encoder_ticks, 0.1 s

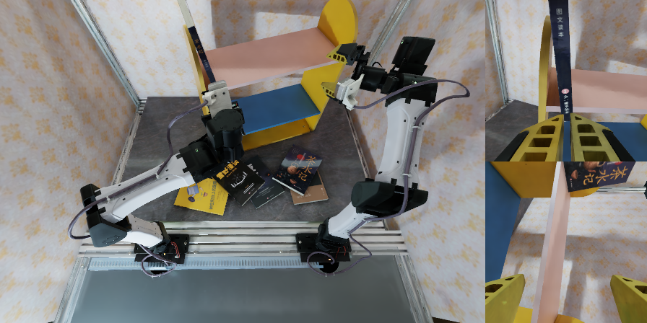R joints -15 96 121 -56 -70 -119, 390 -241 468, 52 84 -18, 11 14 98, 82. L joints -57 85 86 0 -73 -9, 319 64 441, 98 22 0, 22 -96 15, 4. Camera -112 1 854, 48 0 -87, -1 -100 0
1880,3139,3420,1415,1256,693,82,1399,3017,3023,2043,1214,1951,4

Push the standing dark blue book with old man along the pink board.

1880,3139,3420,1415,1256,693,82,1408,3028,3022,2061,1212,1947,3
